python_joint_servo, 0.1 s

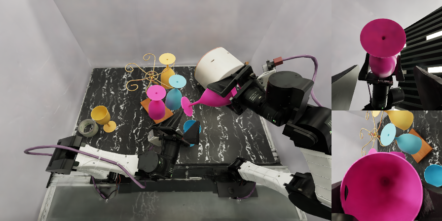R joints 40 57 99 -64 11 63, 186 -151 439, 83 43 -37, -3 -61 -79, 81. L joints -95 80 49 57 -74 -105, 124 -53 377, 94 -31 12, 12 65 75, 88. Camera -125 10 852, 51 2 -86, 0 -100 -3
right.servo_j([0.698, 1.002, 1.730, -1.110, 0.197, 1.104])
right.gripper.move(0.081)
left.servo_j([-1.661, 1.401, 0.856, 1.000, -1.299, -1.840])
left.gripper.move(0.088)

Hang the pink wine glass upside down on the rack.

right.servo_j([0.722, 1.012, 1.752, -1.140, 0.229, 1.130])
right.gripper.move(0.070)
left.servo_j([-1.615, 1.445, 0.840, 1.011, -1.297, -1.852])
